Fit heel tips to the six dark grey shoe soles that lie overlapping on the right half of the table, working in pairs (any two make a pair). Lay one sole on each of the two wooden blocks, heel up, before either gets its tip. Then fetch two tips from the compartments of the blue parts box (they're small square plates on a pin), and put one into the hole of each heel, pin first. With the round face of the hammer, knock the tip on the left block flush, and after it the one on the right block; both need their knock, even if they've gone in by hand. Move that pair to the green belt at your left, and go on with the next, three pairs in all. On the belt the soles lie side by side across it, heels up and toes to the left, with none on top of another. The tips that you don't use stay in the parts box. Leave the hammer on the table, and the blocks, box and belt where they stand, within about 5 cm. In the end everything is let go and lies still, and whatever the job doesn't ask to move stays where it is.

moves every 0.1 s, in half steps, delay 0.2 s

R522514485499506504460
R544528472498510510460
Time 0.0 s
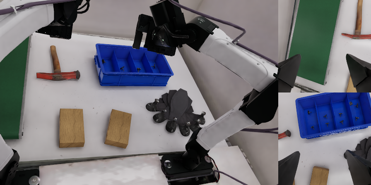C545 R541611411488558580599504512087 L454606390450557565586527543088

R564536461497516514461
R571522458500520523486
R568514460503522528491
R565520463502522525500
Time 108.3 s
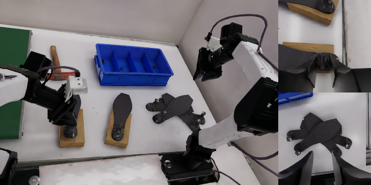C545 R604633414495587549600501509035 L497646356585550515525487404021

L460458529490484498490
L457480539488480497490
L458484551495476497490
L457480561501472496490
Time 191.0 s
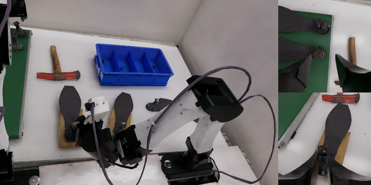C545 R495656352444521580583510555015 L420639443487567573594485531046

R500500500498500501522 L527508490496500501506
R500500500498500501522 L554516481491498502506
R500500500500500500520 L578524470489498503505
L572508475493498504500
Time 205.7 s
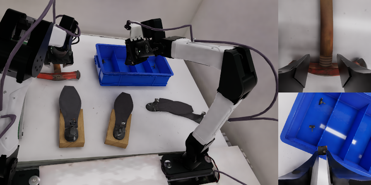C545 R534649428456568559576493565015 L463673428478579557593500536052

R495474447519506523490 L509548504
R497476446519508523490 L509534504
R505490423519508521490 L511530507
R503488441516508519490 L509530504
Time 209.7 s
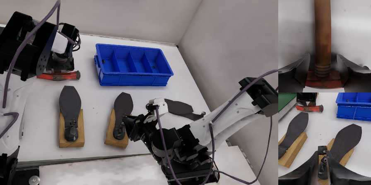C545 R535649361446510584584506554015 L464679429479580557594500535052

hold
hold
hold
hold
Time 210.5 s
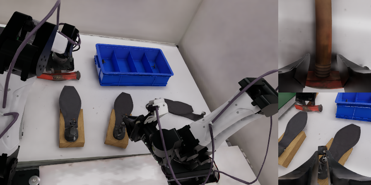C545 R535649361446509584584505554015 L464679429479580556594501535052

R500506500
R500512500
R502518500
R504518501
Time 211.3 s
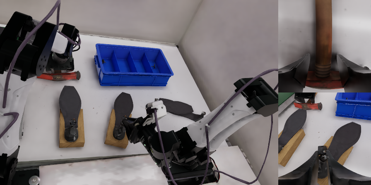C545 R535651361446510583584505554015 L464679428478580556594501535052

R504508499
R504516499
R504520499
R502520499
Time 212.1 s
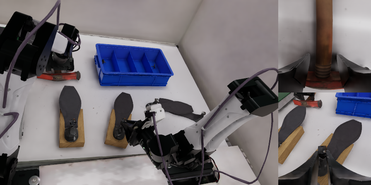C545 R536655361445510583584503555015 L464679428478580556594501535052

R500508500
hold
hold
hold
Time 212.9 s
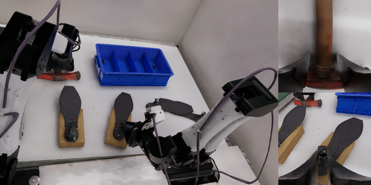C545 R536656361446509584584505554025 L464680428478580556594501535034

L500498502502500500474
L500498502502500500473
L500498502502500500473
hold
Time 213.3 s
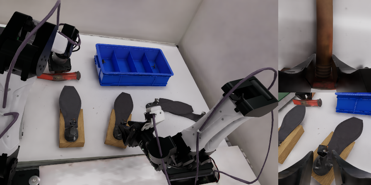C545 R536657361446509584584505554035 L464680428478580556594501535028

R498452500 L502468500
R498404500 L502438499
R508380517492502498500 L506412491504508516490
R518388536486504490500 L512386485509516529490
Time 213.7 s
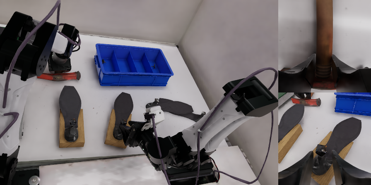C545 R536649361446509584584508553035 L464680427478581554594502535027

R540446560483506469500 L516364486517522537490
R553496575479506453500 L517348492524524541490
R548522562479502453500 L507350506530520535490
R547522558471500460500 L497348512535516534490
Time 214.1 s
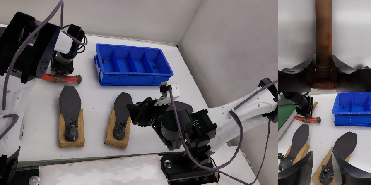C545 R539634369452516586587512547035 L468674422474581553596515523027

R542512552467498469500 L493352511535516534490
R535500548467498477500 L494360509533514531490
R539492549466498481500 L502356509538518530490
R538492545464496478500 L506352508540518531490
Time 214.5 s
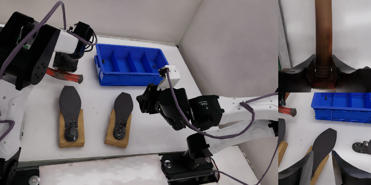C545 R548636381463535586592503538035 L469664419470575559595528512027

R535490542468494481500 L502356507540516529490
R540488539467494483500 L507356506543516527490
R542492538467492483500 L508356502545516526490
R544492536467494485500 L506362500543516525490
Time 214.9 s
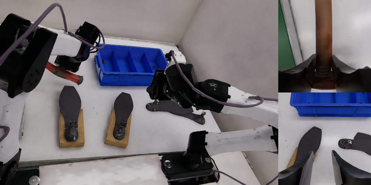C545 R557635390473551582595501531035 L472656415469568566592540501027

R548490537469496490500 L509364496544516524490
R549490533473494493500 L509364496546516522490
R555488537474496495500 L511368490546514522490
R532486527484492498500 L504378499544508515490
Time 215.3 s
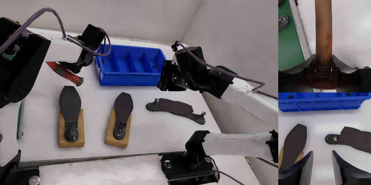C545 R570636398484567572597498523035 L475649410471560574585552490027

R532482527485492500500 L506380500544508515490
R539482526485492500500 L505384495544508515490
R558478540483498502500 L508384485545510520490
R543478534489496501500 L506388491542506513490
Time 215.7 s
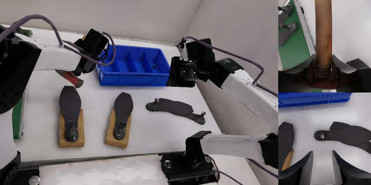C545 R577636401488574566598498520035 L477645406473554580579560485027

R538482528489492501500 L508386492542504513490
R543482527487492501500 L509386488544504513490
R560480538487498503500 L513388474544506515490
R547480535491498502500 L507396481541504510490
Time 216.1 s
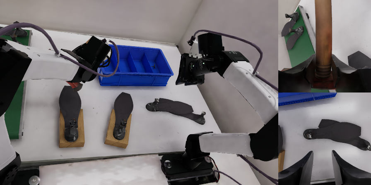C545 R587636405493581559599498514035 L480641402476548585570569481027

R545482532491494502500 L507394479541504510490
R547482533491494504500 L506396475543502511490
R568478542489500503500 L512400462542506515490
R553482536493500502500 L509404471537502507490
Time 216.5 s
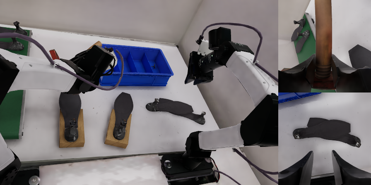C545 R599635410497586550600499507035 L484638394481540590558578477027

R521484522498492501500 L509402465539504508490
R497486512503488503500 L512402454540506512490
R491482510507488504500 L510410451539506510490
R490480514509490504500 L515410442538508514490
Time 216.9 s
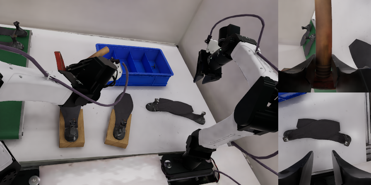C545 R605635412499589545600498504035 L487636388486534593548584477027

R492480515509492504500 L515408442538506514490
R492480515509492504500 L510414447537502509490
R494482515508494502500 L511418443535504509490
R495486511506496501500 L504420445533500508490
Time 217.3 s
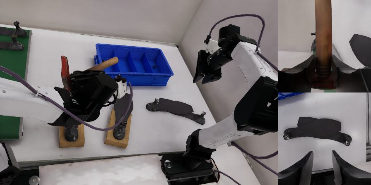C545 R605635412497589546600499507035 L494632378496525597532592478027

R498492508 L504424443529500507490
R501498504 L498430460525496500490
L491434469521494497490
L489442472519492497490
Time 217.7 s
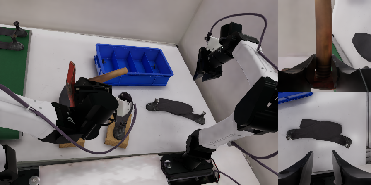C545 R604633413496588548600500509035 L498628369503516599519597484027

L491448469517496498490
L495450472516496496490
L491452477514496493490
L490452481515494491490
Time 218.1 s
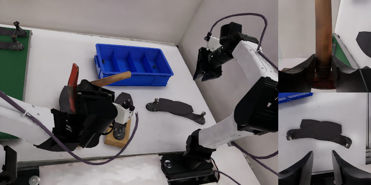C545 R604633413496588548600500509035 L500627365505512599513598488027

L490456481513496491490
L490456481513496491490
L492458482511496490490
L489460487509494490490
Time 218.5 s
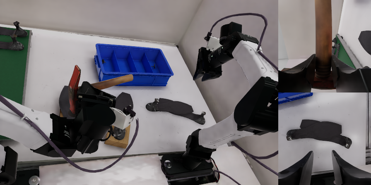C545 R604633414496588548600500509035 L500626363507509599509599490027

L487462493507494487490
L486466497505492487490
L488466497506494485490
L488468497506494485490
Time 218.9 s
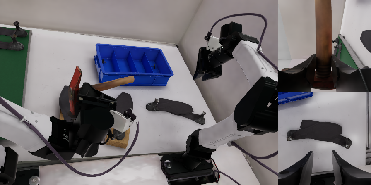C545 R604633414496587548600500509035 L501625361507508599508599492027

L490468498506494485490
L490470498505496487490
L494478499502496490490
L500486500
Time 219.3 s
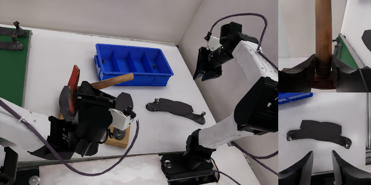C545 R604633414496587548600500509035 L499622361505506600512599494027

L506494501
L508496502
L510496502
L508500502
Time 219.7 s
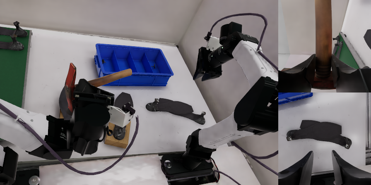C545 R604633414496587548600500509035 L498620361503505600515599495027

L506504501
L506506501
L506506501
L504506501
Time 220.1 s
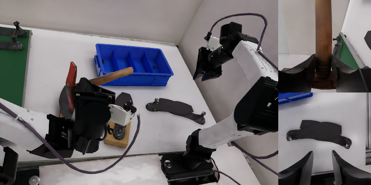C545 R604633414496587548600500509035 L498620361503505600515599495027

L504502501
hold
hold
hold
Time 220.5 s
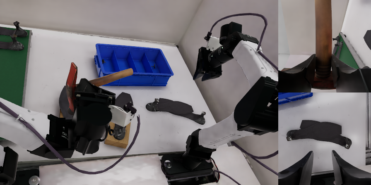C545 R604633414496587548600500509035 L499621361503505600514599494027

hold
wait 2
L505530503499500510490
L513558507497500520490
L517584513494500530490
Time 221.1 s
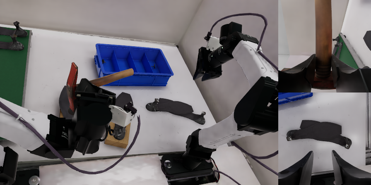C545 R604633414496587548600500509035 L500622361504506600513599494027

L506572510495500526490
L500574506496500524490
L497572505496496522490
L500588508495496526490
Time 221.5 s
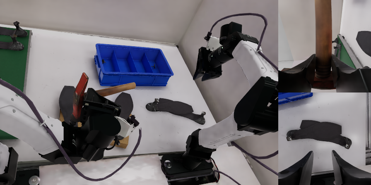C545 R604633414496587548600500509035 L505632362506509599500600491027

L494574507496496524490
L481540503498494510490
L471526501496496499490
L457480497500496484490
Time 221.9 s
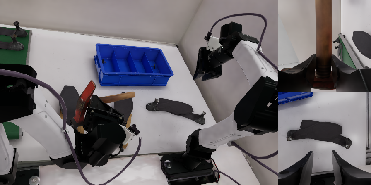C545 R604633414496587548600500509035 L508639363504510599489599490027

L448436495505496474490
L446402494507494463490
L452386494510492459490
L497426503506492477490
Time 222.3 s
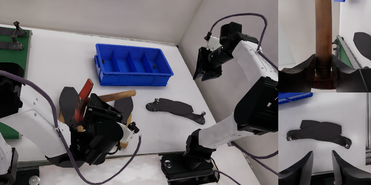C545 R604633414496587548600500509035 L505631362508508599503600492027

L538458512502490492490
L558486517499490506490
L566502517498490510490
L562504518499490506490
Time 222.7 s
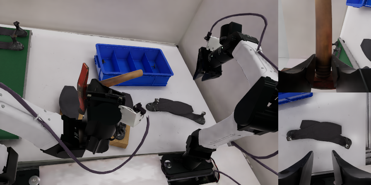C545 R604633414496587548600500509035 L510620363506505600514599494027

L560500517500488502490
L562500518500488502490
L558498517500486502490
L554498516500486502490
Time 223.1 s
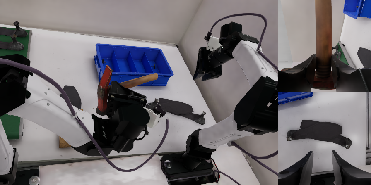C545 R604633414496587548600500509035 L523621366505506600510599493027

L529500509500488502490
L519500507499488504490
L511500507499486504490
L515498508500486502490
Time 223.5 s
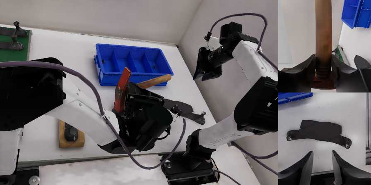C545 R604633414496587548600500509035 L533622369504507600510599493027

L513498505500488502490
L503500505501488504490
L497498503501488504490
L495496503501488502490
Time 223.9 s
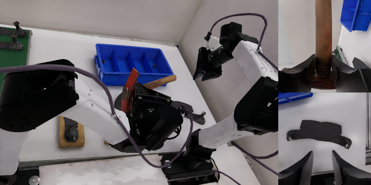C545 R604633414496587548600500509035 L539622370503508600509599492027

L495494503501488502490
L495492503501488502490
L493494502501488502490
L485496500501488502490
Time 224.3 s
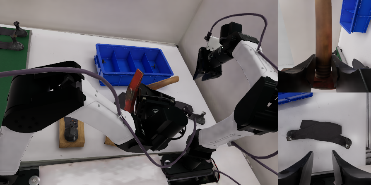C545 R604633414496587548600500509035 L542622371503508600509599492027

L482496499501488502490
L478494498502488500490
L478492498502488500490
L478492498502488500490
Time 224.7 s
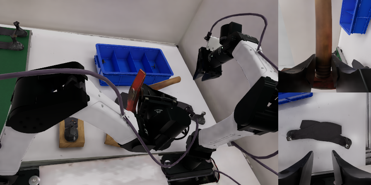C545 R604633414496587548600500509035 L543623371503509600508599491027

L478492498502488500490
L480492499502488499490
L485492500502492499490
L490492499
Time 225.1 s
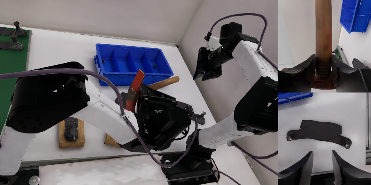C545 R604633414496587548600500509035 L541622371500508600507599492027

L496494501
L498494500
L500496500
L500496500
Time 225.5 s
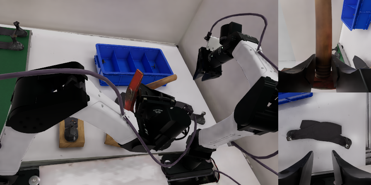C545 R604633414496587548600500509035 L540622370497508600508599493027

L500496500
hold
hold
hold
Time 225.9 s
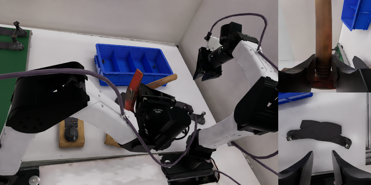C545 R604633414496587548600500509035 L540622370497507600509599493027

hold
L503528505499500506490
L508558508497500512490
L514588510496500517490
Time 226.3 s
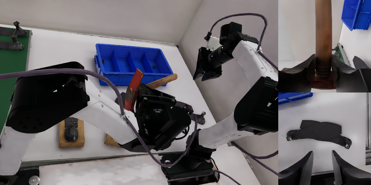C545 R604633414496588548600500509035 L540622370497507600509599493027

L515592508495502521490
L513608507494502525490
L510608509494502525490
L512614509494502523490
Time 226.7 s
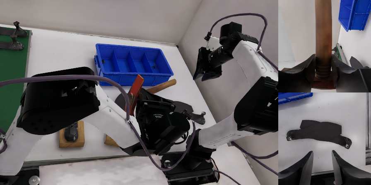C545 R604633414496588548600500509035 L542630371497508600503600492027

L508600508495502521490
L502564507494502515490
L495536505496500507490
L489494503498500500490
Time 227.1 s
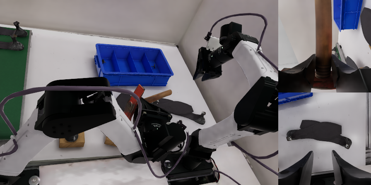C545 R604633414496588548600500509035 L544638371497509600496600491027

L481452501501500490490
L475410500503500482490
L471374499505500474490
L478404498504502478490
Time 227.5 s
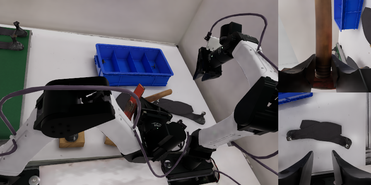C545 R604633414496588548600500509035 L543634371497508600499600492027

L487450501501502490490
L499494504
L505516503496502507490
L507514504497502505490
